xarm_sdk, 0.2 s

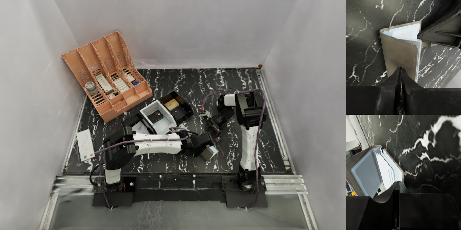R 227 -163 12, -49 71 -51, 31 -40 -86, 0. L 158 -110 72, 47 -22 -85, 56 -67 48, 0. Camera -182 10 962, 51 1 -86, 0 -100 -2
right.set_servo_cartesian([227.1, -163.1, 12.4, -120.4, -1.2, 35.6])
right.set_gripper_position(0)
left.set_servo_cartesian([158.4, -110.5, 71.9, 150.5, -11.2, 45.9])
left.set_gripper_position(0)

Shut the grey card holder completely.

right.set_servo_cartesian([228.9, -163.2, 7.6, -121.3, -2.4, 36.6])
left.set_servo_cartesian([166.2, -122.0, 69.1, 151.2, -10.9, 44.7])
